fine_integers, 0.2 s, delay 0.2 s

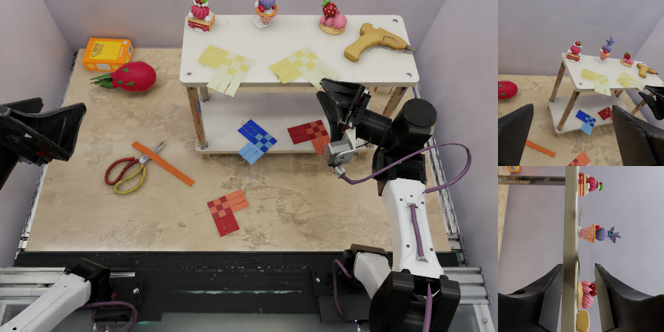R 312 -217 354, 51 86 0, -2 1 100, 36. L 176 222 521, 93 -36 9, -37 -86 34, 86. Camera -159 -32 956, 46 -4 -89, -6 -100 1
31236,-21701,35364,5042,19178,19160,3614,17600,22242,52150,18219,-251,18740,8600

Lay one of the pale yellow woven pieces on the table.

31653,-21494,35321,5110,19287,19303,3542,17596,22240,52152,18205,-252,18747,8600
